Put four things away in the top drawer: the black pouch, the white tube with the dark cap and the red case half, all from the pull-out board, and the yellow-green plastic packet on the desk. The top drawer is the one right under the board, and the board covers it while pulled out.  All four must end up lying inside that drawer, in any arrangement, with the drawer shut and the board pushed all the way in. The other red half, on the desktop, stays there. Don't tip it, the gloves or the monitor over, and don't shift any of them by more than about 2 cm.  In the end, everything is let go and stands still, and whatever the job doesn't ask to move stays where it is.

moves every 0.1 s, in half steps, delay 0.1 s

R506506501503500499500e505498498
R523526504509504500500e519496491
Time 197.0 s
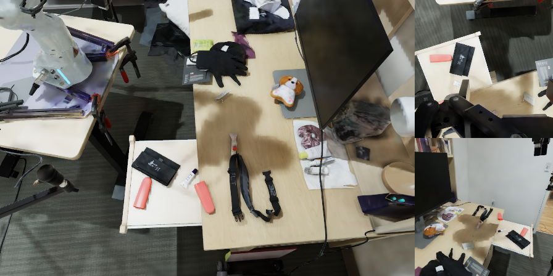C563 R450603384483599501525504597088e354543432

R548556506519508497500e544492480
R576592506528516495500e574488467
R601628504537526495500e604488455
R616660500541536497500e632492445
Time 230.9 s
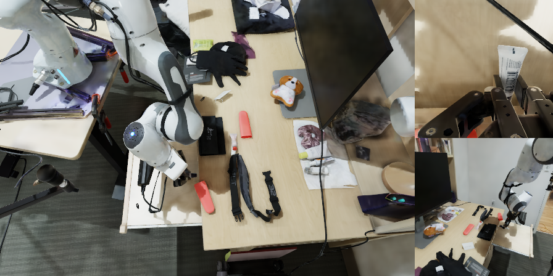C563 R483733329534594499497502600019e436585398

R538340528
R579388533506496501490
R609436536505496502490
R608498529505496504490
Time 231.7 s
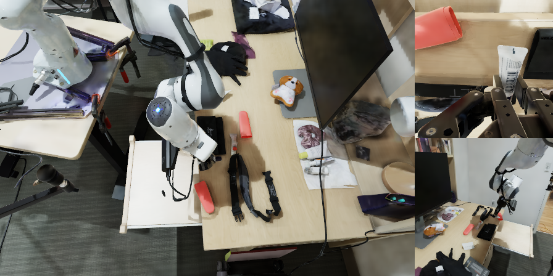C563 R506717336535594503491500600019e436579407

R514568482
R513552482
R514540482
R514526484
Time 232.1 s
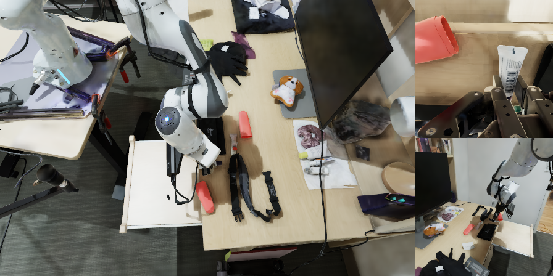C563 R506726336533594503491499600019e439586405

R514518484
R511512485
R510510487
R508510488
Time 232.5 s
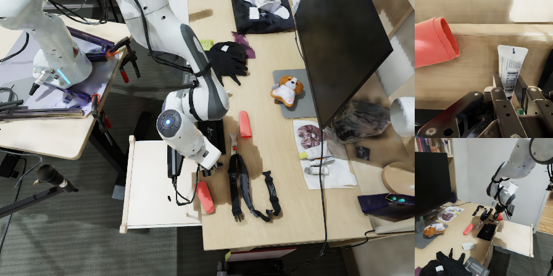C563 R507727335533594503492499600019e440588405

R508510488
R505510489
R504508491
R502504495
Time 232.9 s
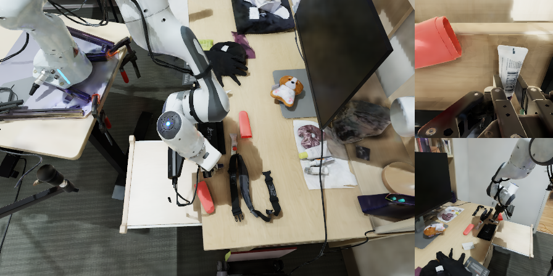C563 R507728334534594503493499600019e440588404

hold
hold
hold
hold
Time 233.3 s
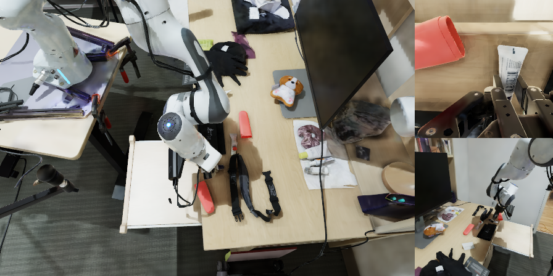C563 R508728334534594503493500600019e440589403

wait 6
R499498502500500500516
R499496502500500500516
R492472503500500500516
R486446502500500500507
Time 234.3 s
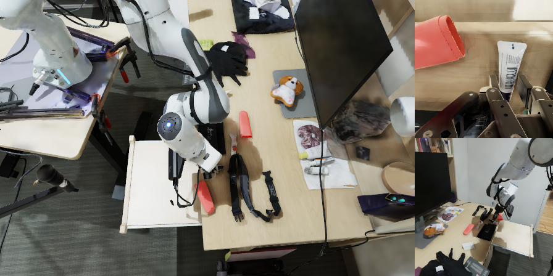C563 R508728334534594502493500600035e440588404

R463436503505512504505
R439434508508524510505
R408454515515538515500
R386476524520548520500
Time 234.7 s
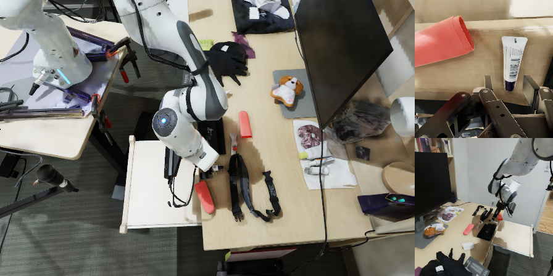C563 R504720331533594500502499600040e438584405

R370498527522552523500
R362510528524556524500
R361514527524556524500
R363514526525558522500
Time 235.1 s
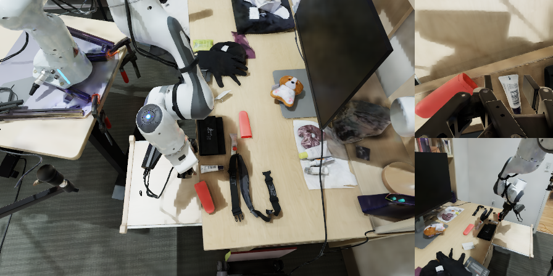C563 R486722332524597500529492595040e436579407

R366512525523558521500
R369510524523558521500
R371510523523558521500
R373510524523558521500
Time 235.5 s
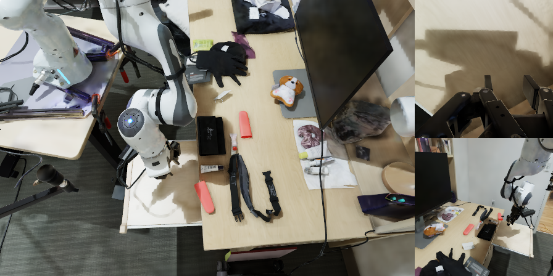C563 R466727333516599504556488582040e435578407

R374510522523558521500
R373510520523558521500
R374514518523560521500
R371516514522560523500
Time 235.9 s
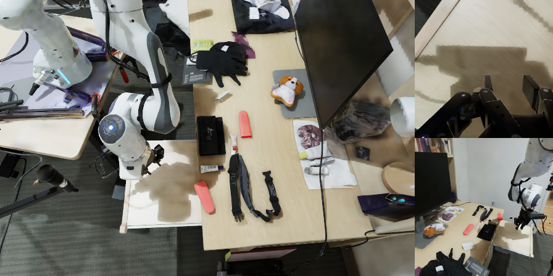C563 R448729334509599510578487561040e435578406

R370520512522560523500
R369522509522560523500
R370524507522560523500
R372524506522560523500
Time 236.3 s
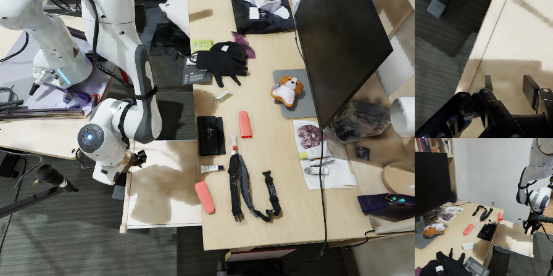C563 R430733336504599517593491535040e435580402

R384532505522558523500
R397542504521556522500
R426562504517540516500
R452582500512524512500
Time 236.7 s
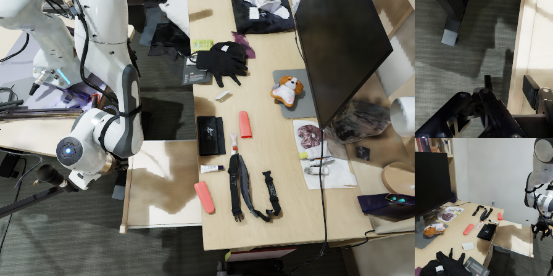C563 R414738337501597525600497509040e435586396

R482586496507514508500
R502584495505508504500
R517564492504506502500
R527544488502506501500
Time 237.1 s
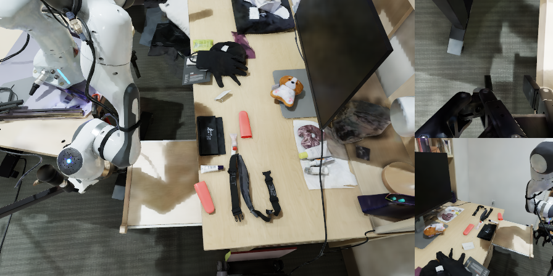C563 R412749338500596528600499505040e437594391

R522524486500506500500
R513512486500506500500
R503506488500508500500
R500504489500508500500
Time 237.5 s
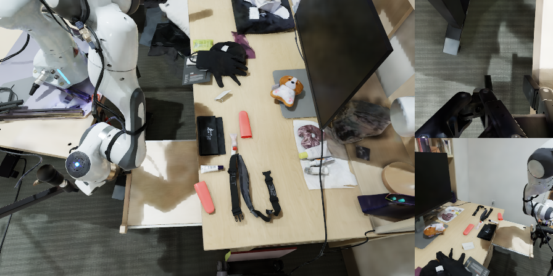C563 R415752338500596527600498506040e438597391

R500504489502508501500
R500504491502506501500
R499504493
R499502497
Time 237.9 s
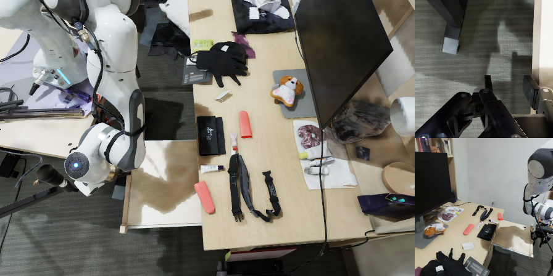C563 R415752337501596527600498504040e437597390

hold
hold
R498500504
R498498504
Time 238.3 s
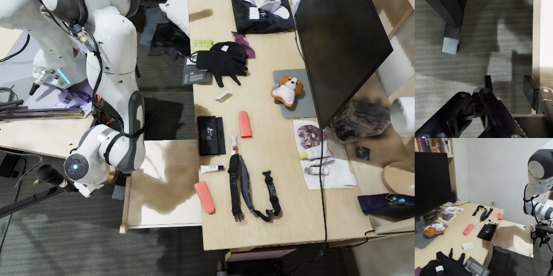C563 R415753336501596527600498502040e437598389

hold
hold
R511498500
R523498502499502497500
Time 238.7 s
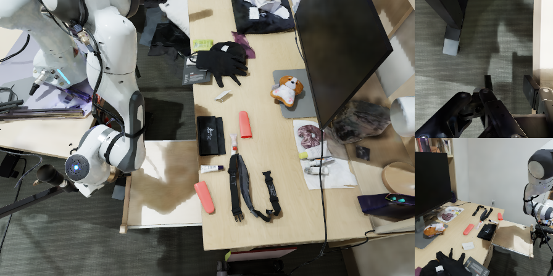C563 R415753337501596528600498503040e437598389

R535500500500502496500
R548500502499502493500
R569502503499504487520
R588506504502506481520
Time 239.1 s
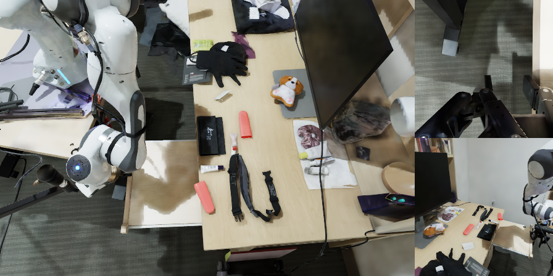C563 R417753337502596528600498502043e437598389

R613508507503508473517
R633510507505510465507
R640512506504512458500
R638512505503514453500
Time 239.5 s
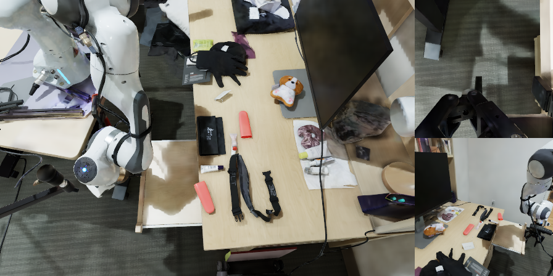C563 R431755338513594531599487498060e436599387

R634512505501516444500
R628512503497516437500
R624512503496518435500
R620512501495518434500
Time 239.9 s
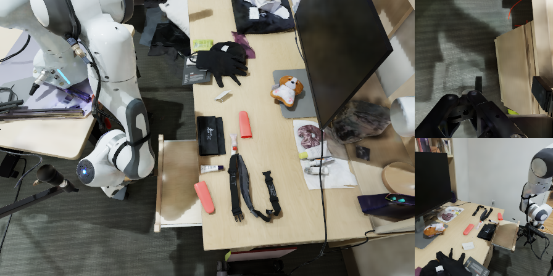C563 R448758340540587530592461489060e433600381

R618512500492516435500
R617514498492516435500
R615514497487514437500
R613514494482512437500
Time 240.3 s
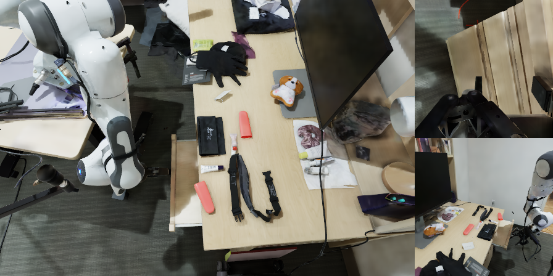C563 R463759340568570524574435482060e428605374

R611514493477512439500
R609514492475512438500
R607514491474512440500
R603518491474512440500
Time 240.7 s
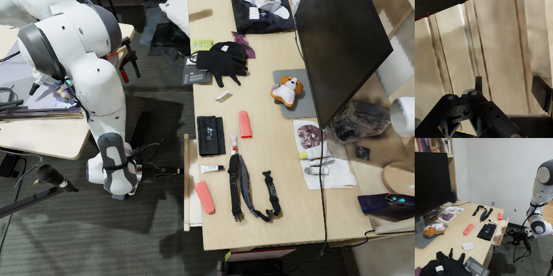C563 R478759340587547515549414485060e424615368

R600520492475512443500
R597522493475512443500
R590522494480510456500
R583522496482508468500
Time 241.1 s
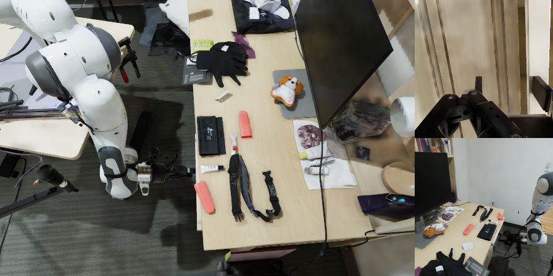C563 R492759340597521507522403492060e421628365

R579522496485506480500
R578520498485504485500
R571518499487504490500
R563520502489504491500
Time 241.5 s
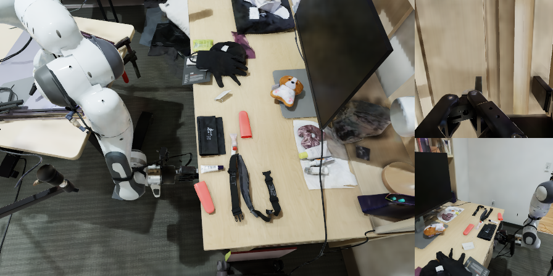C563 R502759338599511506511401496060e420636366

R543512506489504495500
R526502510492504499500
R515504511493504501500
R509506513494502504500
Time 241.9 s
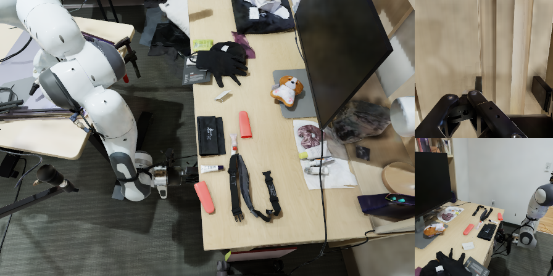C563 R506758337600507505507400497060e420639366

R509508513494502504500
R509508513494502504500
R509508513494502504500
R509508515494502504500
R507508514496502505500
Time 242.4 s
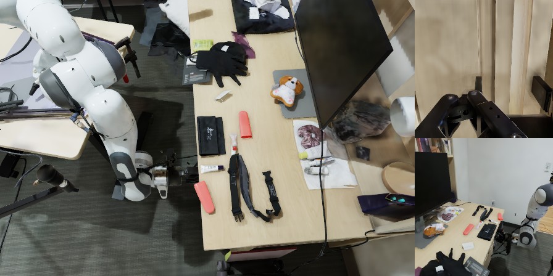C563 R507758337600507504507400499060e421639367

R504508515
R498510514
R495508511
R494506504
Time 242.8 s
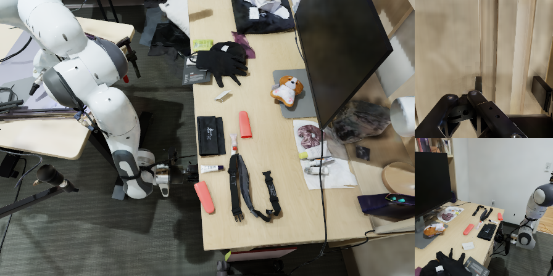C563 R508759339600508504508400500060e422639368

R493502497
R494500495
R494498493
R495500496
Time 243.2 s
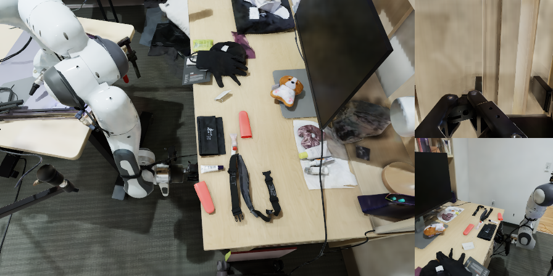C563 R508759339600509504509400500060e422639368

R496500498
hold
hold
R505500498
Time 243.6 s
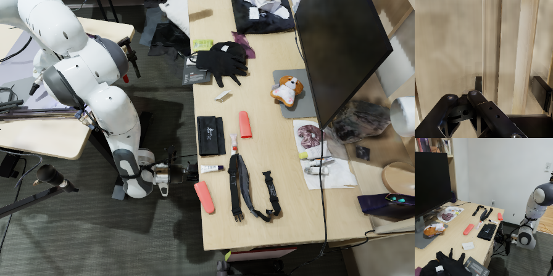C563 R507759339599510504510400500060e422638368

R514498498
R519498497
R523500497
R525502498
R527502499
R529502500
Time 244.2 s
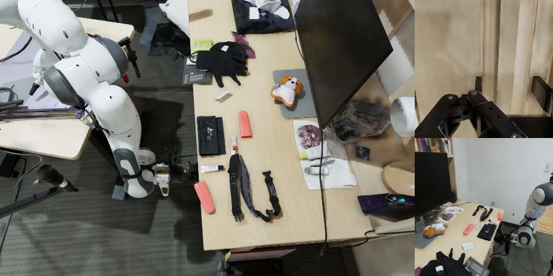C563 R508759339599510503510400500060e423638368

R531502499
R531502499
R530502501
R527502499
R524502500
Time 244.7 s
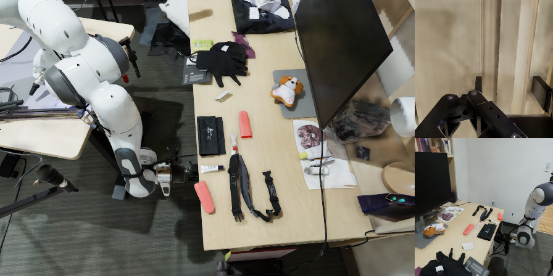C563 R509759339599510503510401501060e423638369

R524502500
R522502499
R521502498
R516502498
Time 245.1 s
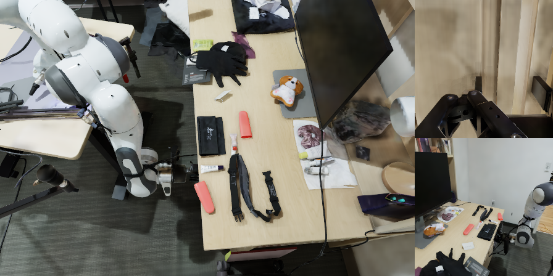C563 R511759339599510503510401500060e423638369

R509504500
R507504499
R507504499
R507504499
R507504499
R507504499
R507502499
R507502499
R507502499
R507502499
R507502499
R489502500
R470502498
R468494499500500496471
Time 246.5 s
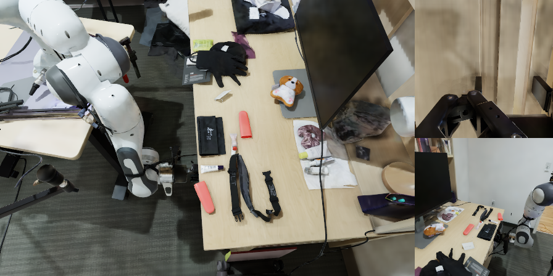C563 R511759339599510503510401500060e424638369

R463488499500500496471
R466488498500500496475
R471488500500500496485
R477488503
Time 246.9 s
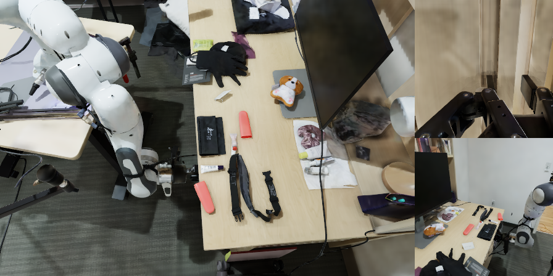C563 R511759339599510503510400500031e423638369

R481488503
R486490502
R492490503
R498490504
R502490501
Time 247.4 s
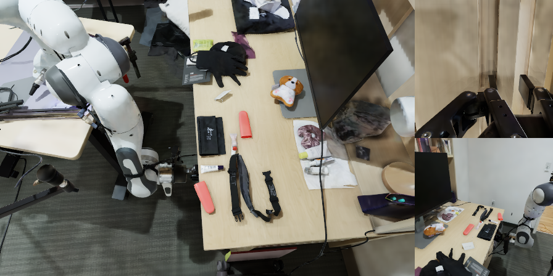C563 R511758339599510503510400500031e423638369

R504494500
R508498501
R509502500
R511506500
R511504500
R509500500
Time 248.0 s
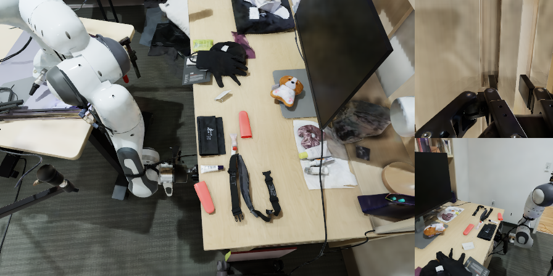C563 R512759339599510503510400500031e424639369

R506498501
R503496499
R501496498
R501496498
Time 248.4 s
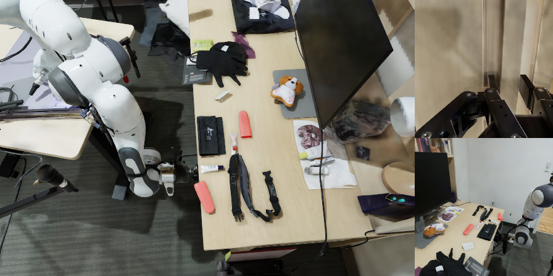C563 R513760339599510503510400500031e424640370

R501494498
R499494497
R499494497
R499494497
R499494497
R499494497
R499494497
R499494497
R499494497
R499494497501500498469
R499494497500500500469
R498496499500500500472
